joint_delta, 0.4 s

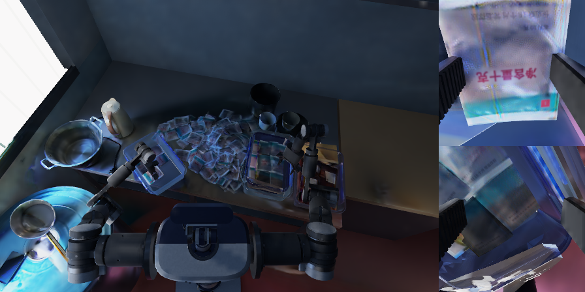R joints -52 68 94 -103 26 145 50, 452 -419 205, -7 2 -100, -73 -69 3, 74. L joints -118 -74 135 -94 -31 104 6, 499 336 20, 0 1 -100, -78 -62 -1, 64. Camera -128 -27 1410, 51 -3 -86, -1 -100 2

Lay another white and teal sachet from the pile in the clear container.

R498498501500501500499500 L503500500501502497501511
